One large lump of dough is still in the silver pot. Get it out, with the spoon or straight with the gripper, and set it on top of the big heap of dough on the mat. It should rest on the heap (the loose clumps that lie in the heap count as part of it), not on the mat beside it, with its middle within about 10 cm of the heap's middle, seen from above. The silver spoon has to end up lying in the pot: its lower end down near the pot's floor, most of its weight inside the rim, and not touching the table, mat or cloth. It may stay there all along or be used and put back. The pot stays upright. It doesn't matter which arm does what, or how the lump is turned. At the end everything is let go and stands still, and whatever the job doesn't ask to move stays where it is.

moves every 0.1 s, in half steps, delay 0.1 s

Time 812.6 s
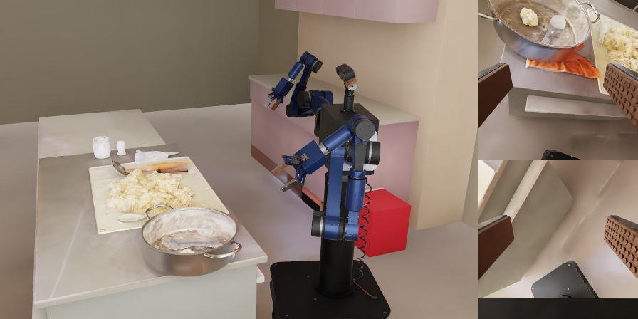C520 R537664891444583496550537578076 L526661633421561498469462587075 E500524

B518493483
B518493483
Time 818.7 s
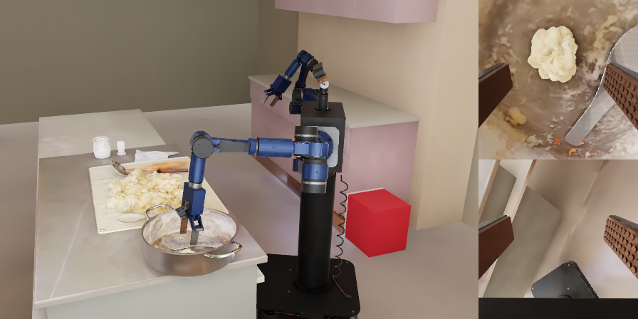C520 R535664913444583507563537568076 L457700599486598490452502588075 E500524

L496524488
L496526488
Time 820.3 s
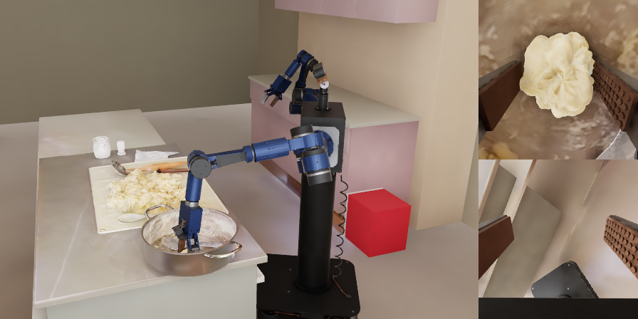C520 R535664913444583507563537568076 L454714596486598490450502587056 E500524

L500500500500500500487
L500500500500500500487
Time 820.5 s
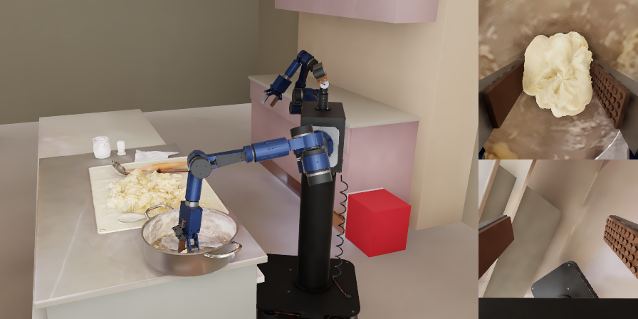C520 R535664913444583507563537568076 L454714596486598490450502587055 E500524

L500500500500500500493
L500500500500500500493
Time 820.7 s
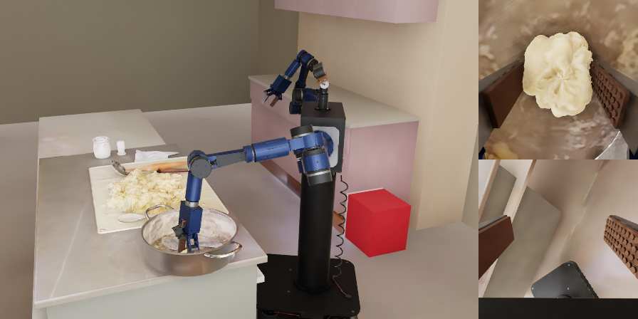C520 R535664913444583507563537568076 L454714596486598490450502587055 E500524

L500488500500500500493
L500476500
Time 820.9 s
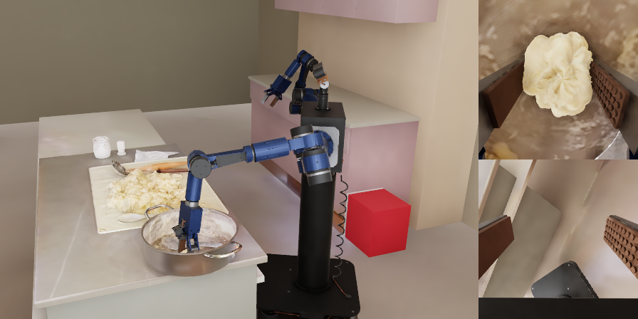C520 R535664913444583507563537568076 L455713596486599490451502587055 E500524

L498472500
L498472500
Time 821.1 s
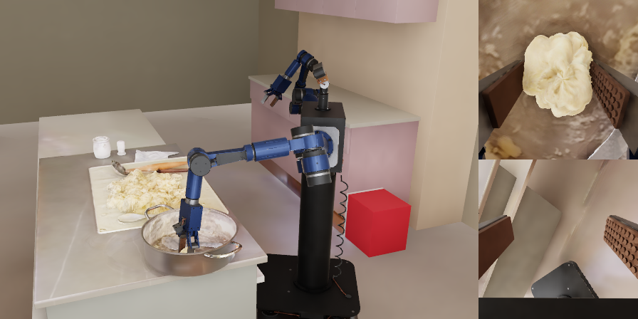C520 R535664913444583507563537568076 L455710596486599490451502587055 E500524

L498472500
L498480500
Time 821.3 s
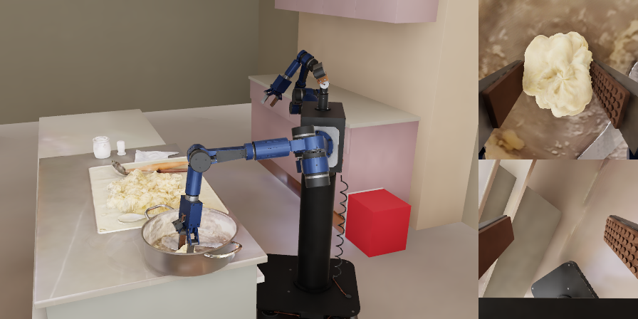C520 R535664913444583507563537568076 L455707596486599490451502587055 E500524

L498480500
L498476502
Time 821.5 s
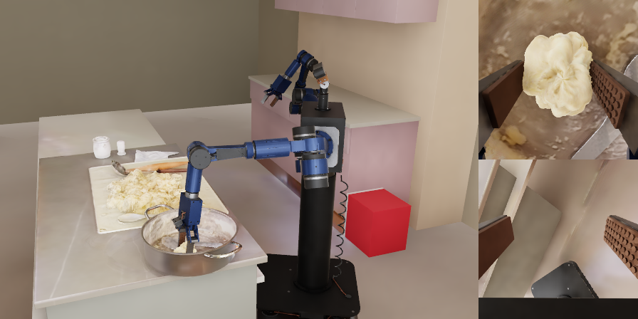C520 R535664913444583507563537568076 L455705596486599490451502587055 E500524

L496472503
L496470503
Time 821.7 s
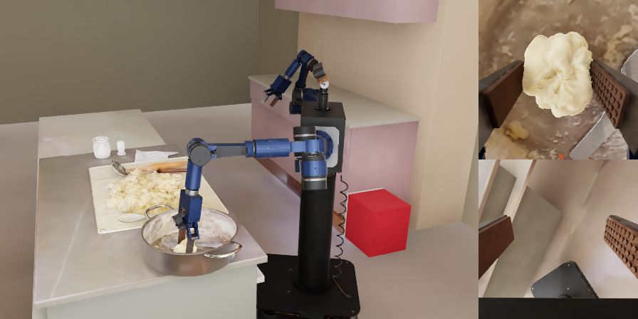C520 R535664913444583507563537568076 L455702595486599490451502587055 E500524

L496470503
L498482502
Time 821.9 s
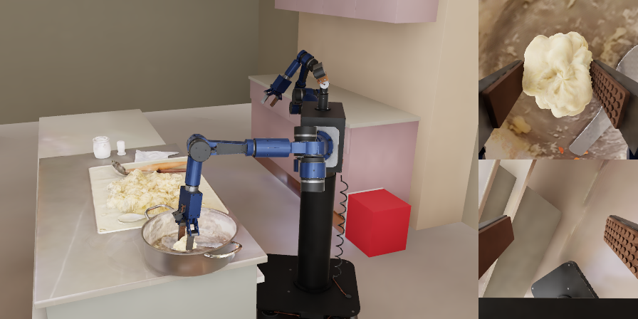C520 R535664913444583507563537568076 L455699596486599490450502587053 E500524

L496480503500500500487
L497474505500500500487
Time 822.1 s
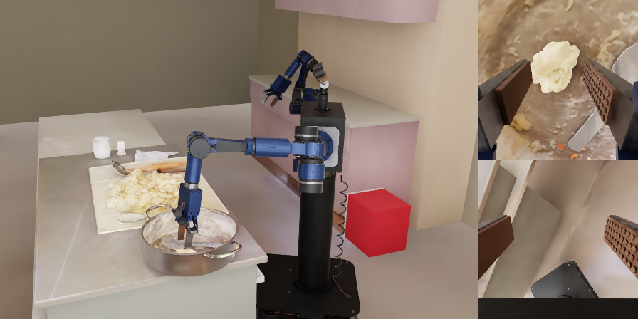C520 R535664913444583506563537568076 L455697596486599490450502587044 E500524

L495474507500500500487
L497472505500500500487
